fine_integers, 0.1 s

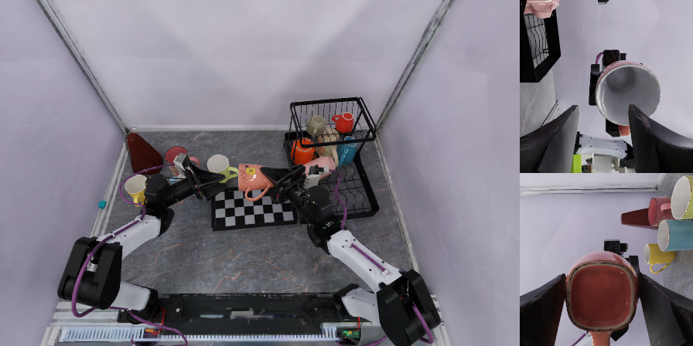R 336 -59 277, 82 58 -3, -2 -1 -100, 70. L 339 78 245, 51 -86 1, 2 2 100, 48. Camera -94 -40 981, 53 0 -85, 0 -100 0
33643,-5937,27702,-14628,7573,-7347,7004,33856,7754,24500,15122,4384,4031,4789

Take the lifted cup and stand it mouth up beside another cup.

33648,-5941,27725,-14619,7570,-7353,4726,34222,6971,24399,15017,4529,4128,4792
